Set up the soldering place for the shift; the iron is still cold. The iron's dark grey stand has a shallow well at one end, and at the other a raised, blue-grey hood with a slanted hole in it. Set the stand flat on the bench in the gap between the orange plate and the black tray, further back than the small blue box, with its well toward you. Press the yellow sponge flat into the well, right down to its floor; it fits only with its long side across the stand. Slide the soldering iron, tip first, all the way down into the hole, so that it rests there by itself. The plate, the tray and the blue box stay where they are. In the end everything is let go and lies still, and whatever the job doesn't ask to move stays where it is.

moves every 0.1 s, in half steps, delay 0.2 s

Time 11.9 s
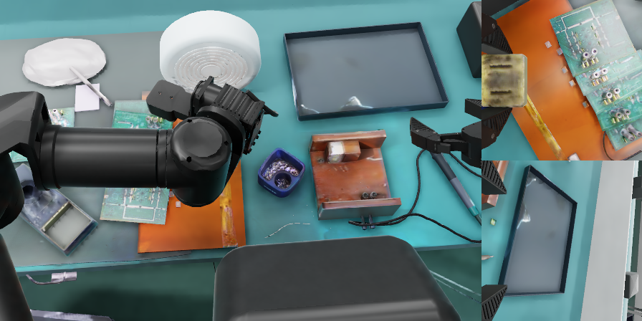C564 R588696373472558576594500535108e593688251 L488707347493600504545500589067e424632307

L492498503e496496500
L471498509500502504490e483490494
L442500518501504508490e465484486
L413502523501504510490e448478477
L391500525501506510490e435472465
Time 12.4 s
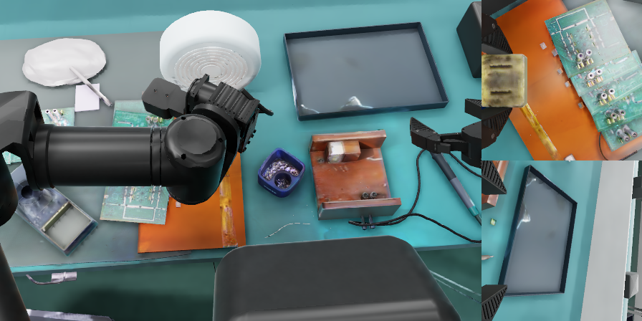C564 R588696373472558576594500535108e593688251 L483707349490599503547502588067e420630305

L375498519499506510490e424468454
L364498508497506508490e420466441
L360500494495506506490e419468429
L361500480494506501490e420472419
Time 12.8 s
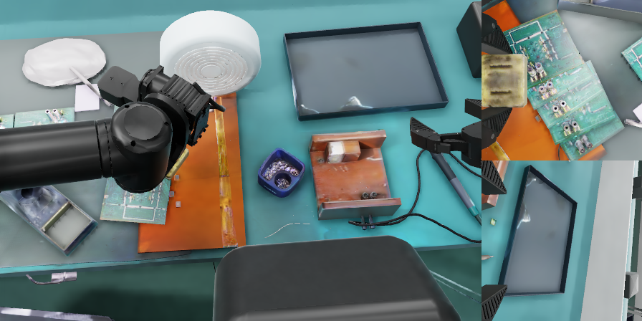C564 R588696373472558576594500535108e593688251 L458707352484599503551506586068e406625295

L373502463492506497490e427476410
L387504450491504493490e433484405
L406506440491506487490e444492402
L426508436494506483490e452498401
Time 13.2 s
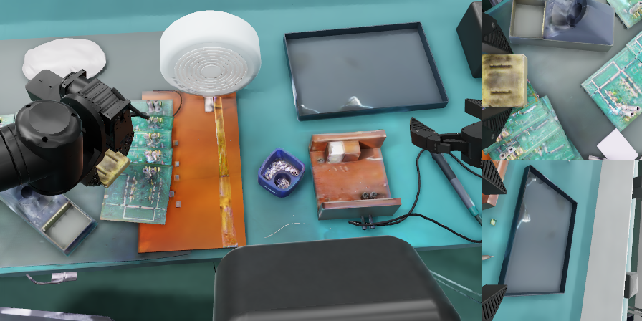C564 R588696373472558576594500535108e593688251 L432708345486599498555510583068e391620278

L444508434494504481490e464506404
L466508436494504479490e473512413
L480506444498504480490e482514424
L489504455500502482490e486514436
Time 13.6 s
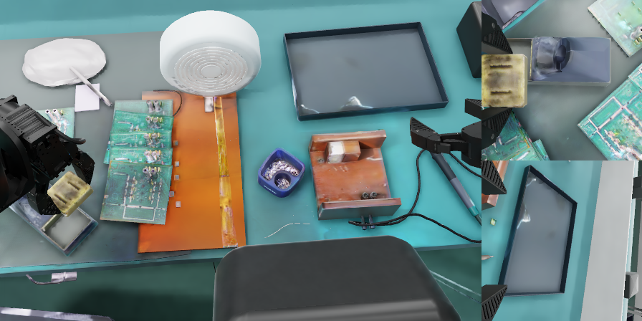C564 R588696373472558576594500535108e593688251 L420710331499600493560506580067e383621259

L498504466499502486490e493512455
L502500480501502492490e496506476
L503500492e499502490
hold
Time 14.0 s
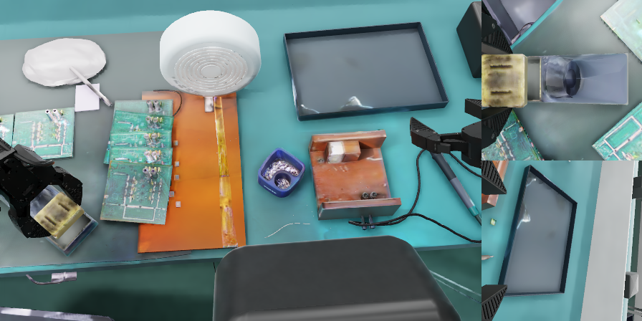C564 R588696373472558576594500535108e593688251 L419711324509599492561500579067e380623249

hold
hold
hold
hold
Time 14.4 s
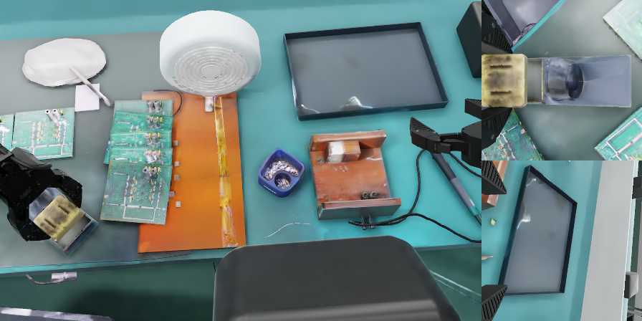C564 R588696373472558576594500535108e593688251 L419711323510599493561500579068e380623248

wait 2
L498512500
L498524502
L494530497
L494530497498498500490
L494530497
L494530497
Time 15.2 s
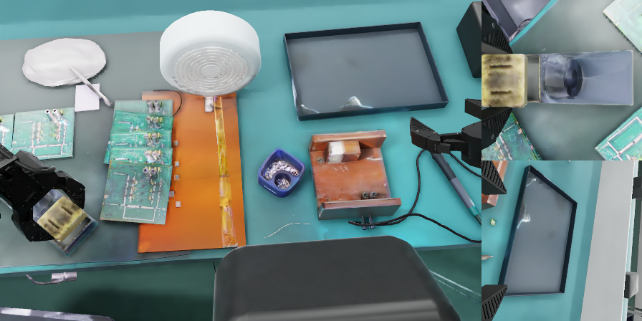C564 R588696373472558576594500535108e593688251 L419715324510599493561499579068e380623249

L494528495
L494524497
L494518497
L490514501500498504490
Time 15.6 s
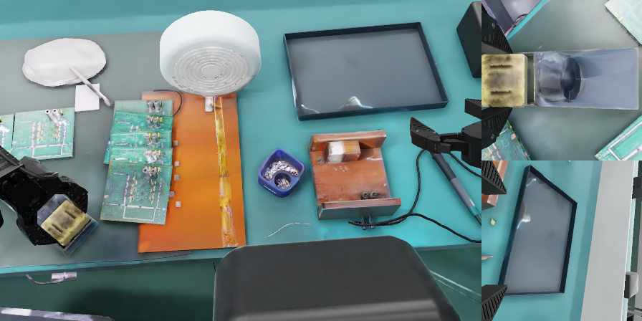C564 R588696373472558576594500535108e593688251 L419720324510599493561499579068e381623251

L487512505501498506490
L487512507
L494510501509498513490
L494510497518498524490
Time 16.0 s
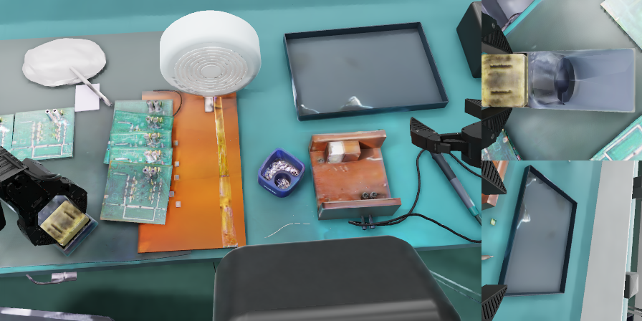C564 R588696373472558576594500535108e593688251 L418722325508599494561500579068e381624252

L503508492516500520490
L505506492509500513490
L503504494503500506514
L501504494500500502508
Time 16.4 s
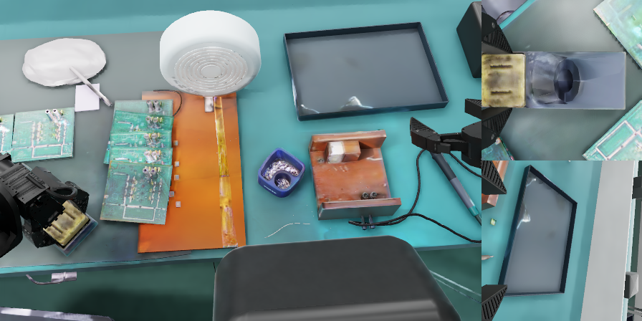C564 R588696373472558576594500535108e593688251 L417724325494600505560499580068e381625250

L498502496500500502506
L498502496
L498502496
L496502498
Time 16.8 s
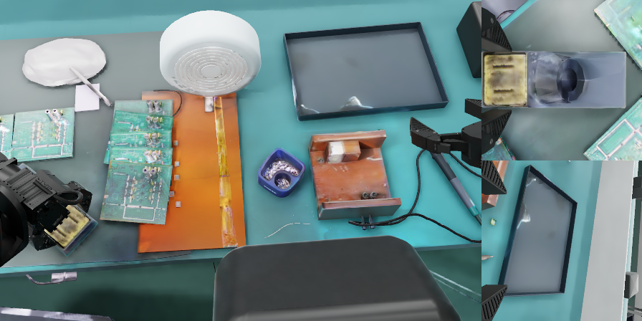C564 R588696373472558576594500535108e593688251 L417724325493600506561499579076e381625250

L496502498
L498490498
L498478500
L502472504500500498482
L503476506502500498482
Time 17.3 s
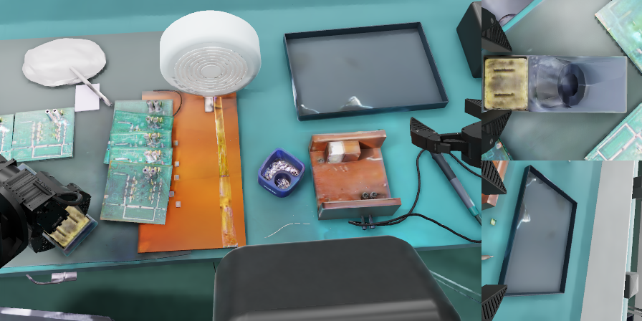C564 R588696373472558576594500535108e593688251 L417722324492600505560501580076e381625249

L503486506502500500469
L504492504502500500477
L502494504500500500478
L502494504500502500487
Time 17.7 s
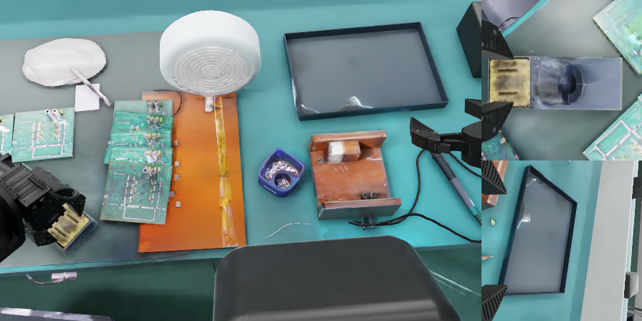C564 R588696373472558576594500535108e593688251 L417720324493600505560500580047e380625248

L502496504502502500493
L500496504
hold
hold
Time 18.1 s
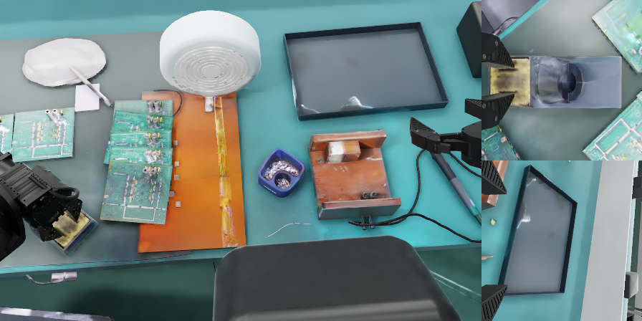C564 R588696373472558576594500535108e593688251 L417719325493600505560500580035e380625248

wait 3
L500506500
L500512502
L498516498
L496516498
L496516498
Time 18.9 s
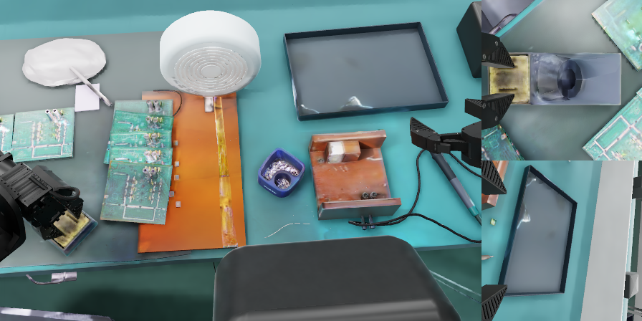C564 R588696373472558576594500535108e593688251 L417720325493600506561499579035e380625248

L496512498
L496510496
L498510498
L498510498
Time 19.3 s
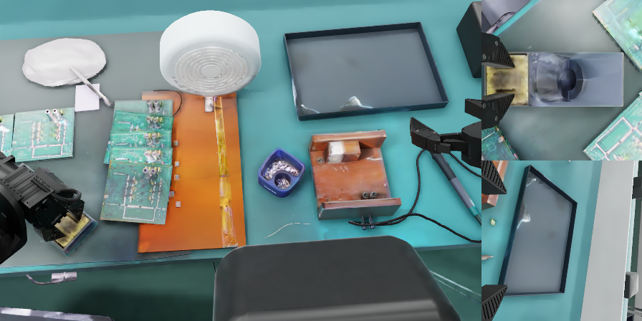C564 R588696373472558576594500535108e593688251 L417722325493600506561499579035e381625249

L498508496
L496500496498498500515
L496492496498498500515
L498488498498500500540
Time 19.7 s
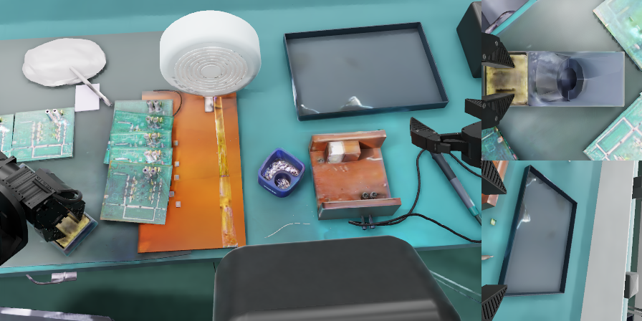C564 R588696373472558576594500535108e593688251 L417723325493600506561499579038e381625249

L500484500500500500535
L500488500500500500540
L500492500500500500538
L500496498500500500528
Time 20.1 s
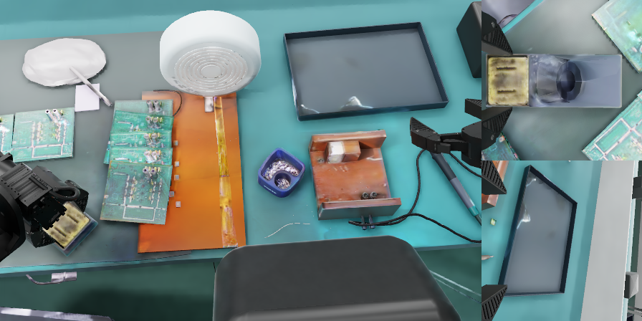C564 R588696373472558576594500535108e593688251 L417720325493600506561500580079e380625248

L500498498500500500516
L500500498498500500506
hold
hold
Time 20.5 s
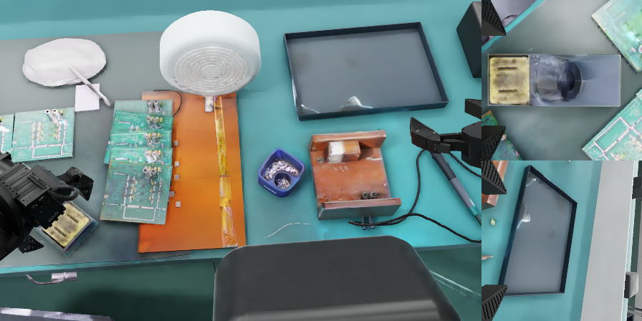C564 R588696373472558576594500535108e593688251 L417719325494600506561500580108e380625248

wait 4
L494504503504500504500
L489506507505500507500
L487512507507500511500
L483516510511500513500
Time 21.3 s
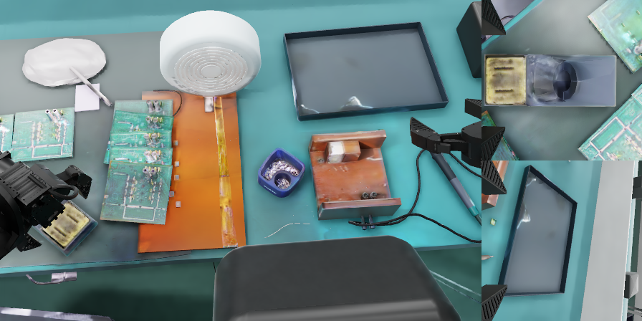C564 R588696373472558576594500535108e593688251 L415720326491599507560500580108e380625249

L487518509509500513500
L487522505505500509494
L489524507503502506494
L483526506503500506495
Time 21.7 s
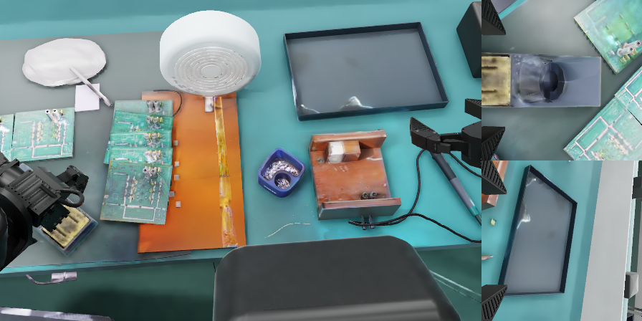C564 R588696373472558576594500535108e593688251 L412722329482597514560500580108e381625250

L483524508504500504500
L485520505
L487520505500500502495
L489524507500500502495
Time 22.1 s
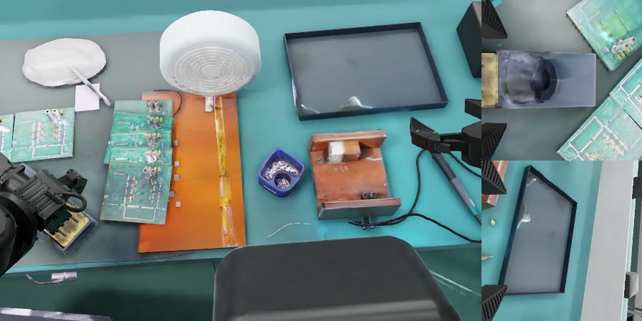C564 R588696373472558576594500535108e593688251 L409726331479596517560500580103e381625253

L492518501500500502460
L496510498500500500460
L498504498500500500466
L500504498500500500477
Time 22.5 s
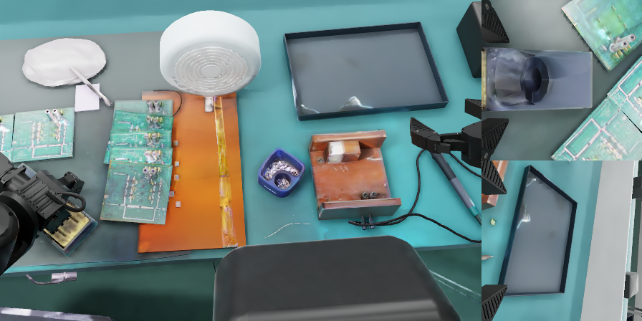C564 R588696373472558576594500535108e593688251 L407729332478596517561500580084e381625255

L500504498500500500476
L500502498500500500476
L500488498
L500472498
L500442502
L503418512
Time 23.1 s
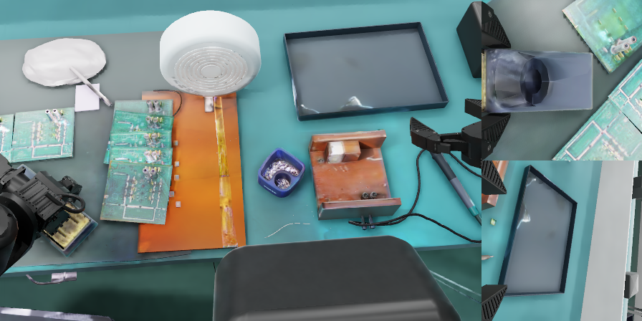C564 R588696373472558576594500535108e593688251 L407728330478596515560502580084e381625253

L502426516
L503444514
L501470508
L503484508
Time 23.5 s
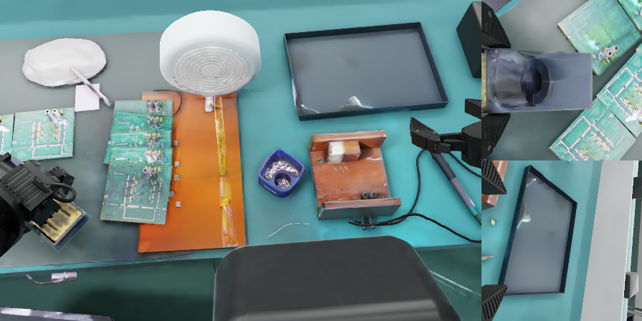C564 R588696373472558576594500535108e593688251 L407716331478596515560501580084e380625248

L501492506
L501492506
L501492506
L501492506
L500494504
L500496504
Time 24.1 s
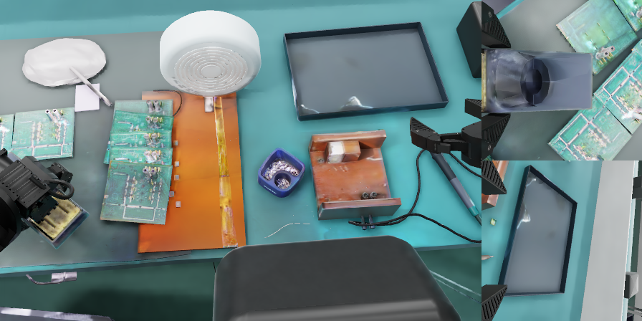C564 R588696373472558576594500535108e593688251 L407714332478596516561501580084e380625247

hold
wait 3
L506498505e501498506
L520494520500508500490e502494522
L542490539502518500490e505486545
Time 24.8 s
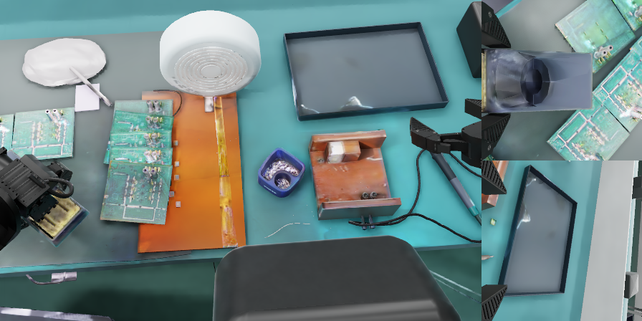C564 R588696373472558576594500535108e593688251 L408714333478596517560500580084e381624249

L563488555502526500490e513480568
L584486565502532502490e521474589
L605482573502536502490e534470604
L630482570500540500490e547466611
